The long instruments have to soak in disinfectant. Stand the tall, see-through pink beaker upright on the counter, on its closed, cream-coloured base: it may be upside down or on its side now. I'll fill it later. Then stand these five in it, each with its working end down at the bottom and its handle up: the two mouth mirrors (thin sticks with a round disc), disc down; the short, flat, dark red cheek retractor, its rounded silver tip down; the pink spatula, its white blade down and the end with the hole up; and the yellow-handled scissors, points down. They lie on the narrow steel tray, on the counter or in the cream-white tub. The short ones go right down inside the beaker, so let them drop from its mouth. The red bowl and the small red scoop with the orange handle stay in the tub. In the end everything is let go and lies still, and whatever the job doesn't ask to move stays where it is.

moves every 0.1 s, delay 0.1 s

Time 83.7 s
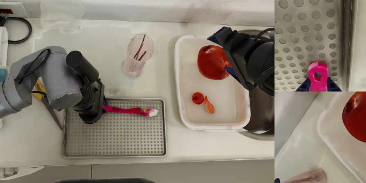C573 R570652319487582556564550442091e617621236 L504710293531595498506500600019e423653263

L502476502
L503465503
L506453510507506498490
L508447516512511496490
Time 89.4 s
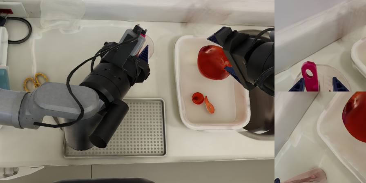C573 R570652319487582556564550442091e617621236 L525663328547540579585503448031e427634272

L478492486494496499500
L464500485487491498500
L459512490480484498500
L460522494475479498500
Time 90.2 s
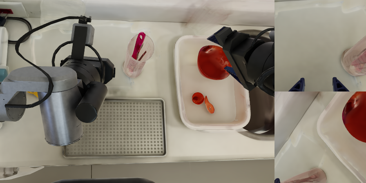C573 R570652319487582556564550442091e617621236 L497674319518574565598484491031e421633270

L450522483481472503500
L448520482482471504500e492489500
L450517481484470506500e493484501
L449514483486469509500
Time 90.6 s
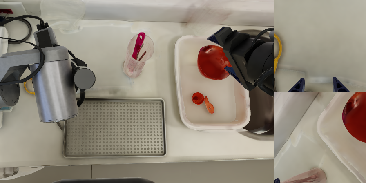C573 R570652319487582556564550442091e617621236 L473685311488592539591494542031e419632270

L458518489490478507500
L462521497495485506500
L478519502497492503500e491492498
L491514507e496486501
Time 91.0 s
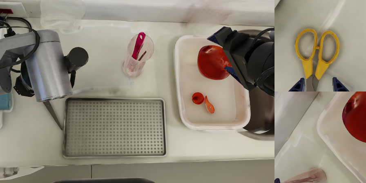C573 R570652319487582556564550442091e617621236 L457693306472594520575508566031e417629269

L497505507
L499501501
L500499501
hold
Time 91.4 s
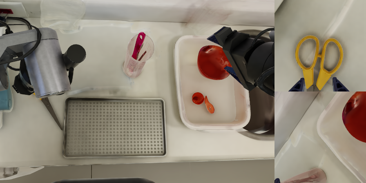C573 R570652319487582556564550442091e617621236 L455696308471594520574509567031e416627269

hold
L497504502500502500494
L494508503499503501494
L492516504498508503500
L492521506498513503500e498493500
L494523502498510503500e499493501
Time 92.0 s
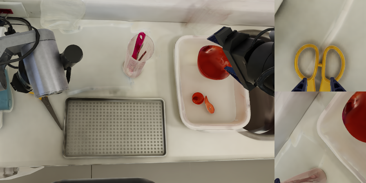C573 R570652319487582556564550442091e617621236 L453700310471593521580512559026e415627269

L494521503499506503500
L499517501499504501500
L499512499
L500505500
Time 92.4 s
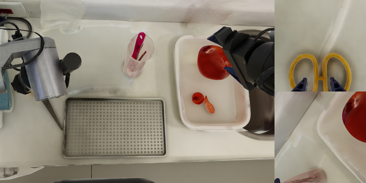C573 R570652319487582556564550442091e617621236 L451708311470593522584515552026e415627269

L500502500e502496501
hold
hold
hold
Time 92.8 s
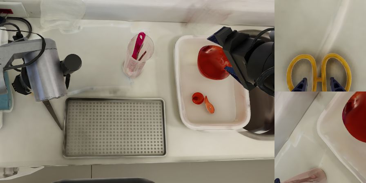C573 R570652319487582556564550442091e617621236 L452709310470593522584515552026e415626269

hold
L500502500
L500503500
L500503500
L501504499
L501504499
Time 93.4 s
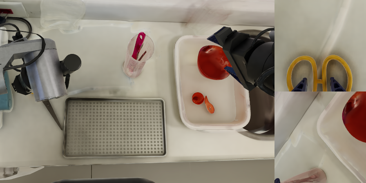C573 R570652319487582556564550442091e617621236 L451710311470593522584515552026e415626269

L501505499e503496502
L500500500
L500500500
hold
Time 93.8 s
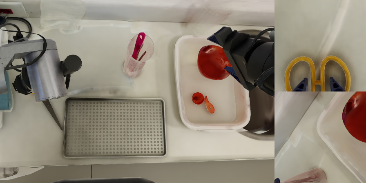C573 R570652319487582556564550442091e617621236 L451710311470593522584514552025e416625270

hold
L501502499
L501503499
L501503499500500500475
L501503499500500500475
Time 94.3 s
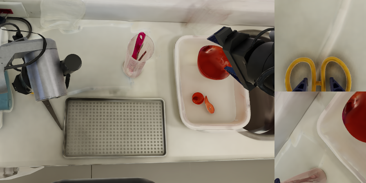C573 R570652319487582556564550442091e617621236 L451710311470593522584515552025e416625270

L499502499500500500486
L499502499500500500486
L499502498500500500486
L499502498
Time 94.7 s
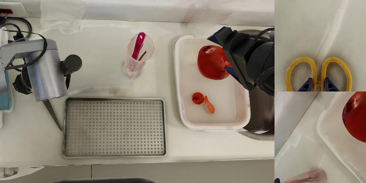C573 R570652319487582556564550442091e617621236 L452710311471593522584514552015e416625270

L499502499
L499502499
L499502498
L499502498
L499497499
L499491499
L502478506503503499490
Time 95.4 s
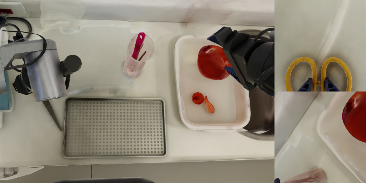C573 R570652319487582556564550442091e617621236 L451709311471593522584514552015e415624269

L505468513506506497490
L516462519513512493490
L527459523518518490490
L533457520520520490490
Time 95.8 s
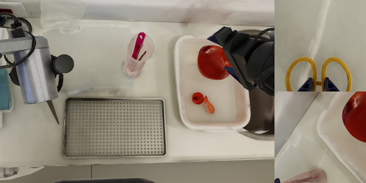C573 R570652319487582556564550442091e617621236 L456696317481590538591502542015e410619267

L534455519522520490490
L537454515522520491490
L537453512522518492490
L539453509522517493490e491504494
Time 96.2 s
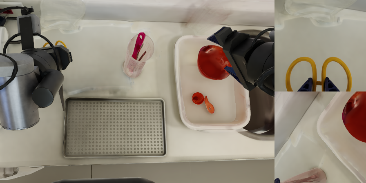C573 R570652319487582556564550442091e617621236 L468680325504577564597482515015e403614263

L538453507521516494490e494508496
L539453504521515494490
L538452503522514494490
L539455499523514494490
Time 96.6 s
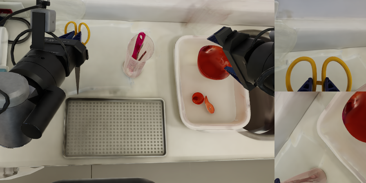C573 R570652319487582556564550442091e617621236 L485659330528550582595474484015e401615261

L539456497523513495490
L538461494522512495490
L536463494522511495490e509527505
L532469492521510495490e510532503
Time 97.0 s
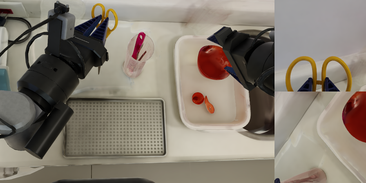C573 R570652319487582556564550442091e617621236 L503637329549513586586479454015e403621263

L528471492521508494490
L527477492521507495490
L526482492520507495490
L524489498516505496490
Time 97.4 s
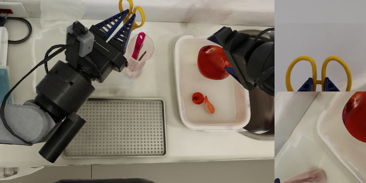C573 R570652319487582556564550442091e617621236 L516624325559480578578491438015e408634264

L523493503513503497490
L517498506507501498490
L511504509502500499490
L505502505
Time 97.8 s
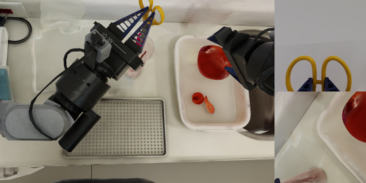C573 R570652319487582556564550442091e617621236 L524622326562466571575498434015e415641265

L501501502
hold
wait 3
L498504499499500501490
L496509498498500502490
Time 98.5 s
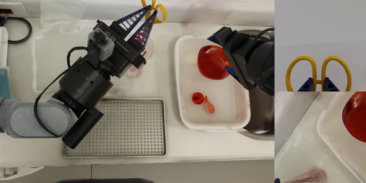C573 R570652319487582556564550442091e617621236 L525622327561466571575498434015e416642265

L498522500497500503490
L501533502496500504490
L501541503496500504490
L501541502498500503490
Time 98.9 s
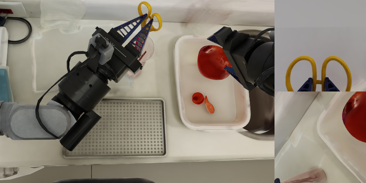C573 R570652319487582556564550442091e617621236 L525630327563472572575498434015e415644264

L500542501e503527487
L498542501498500501490e503528485
L496540501
L497537500
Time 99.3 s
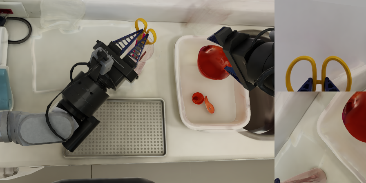C573 R570652319487582556564550442091e617621236 L525649327564475573575499434015e416654259

L498532499
L497526499
L498516500
L499511500
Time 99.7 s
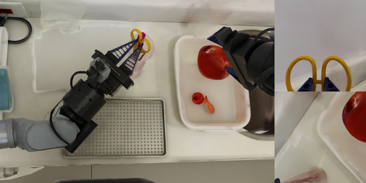C573 R570652319487582556564550442091e617621236 L524660327564475573575499434015e417660255

L500504500500499500514
L500502500500499500510
L500500500500500500507
hold
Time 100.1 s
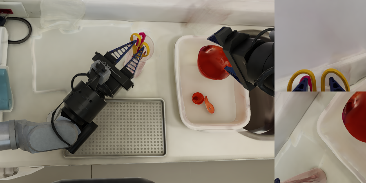C573 R570652319487582556564550442091e617621236 L524662327564475573575499434025e418661255

hold
hold
L496499497
L493498493
L486496483
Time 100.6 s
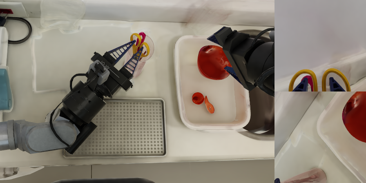C573 R570652319487582556564550442091e617621236 L523662326564475573575499434025e416660254

L480494476
L478488474
L478483473
L482480477500501499540
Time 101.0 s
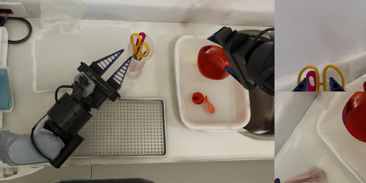C573 R570652319487582556564550442091e617621236 L515658317564476573575499434025e407658250

L487480482500501499540
L492484489500500500531
L495489493500500500512
L498494497
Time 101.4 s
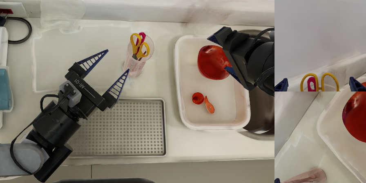C573 R570652319487582556564550442091e617621236 L510652311564476573575499434068e400654247

L499498500
hold
hold
hold
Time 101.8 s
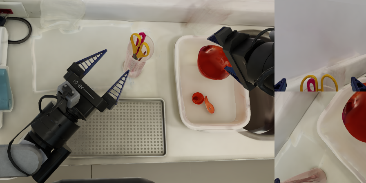C573 R570652319487582556564550442091e617621236 L510651310564476573575499434069e400654247

hold
hold
hold
hold
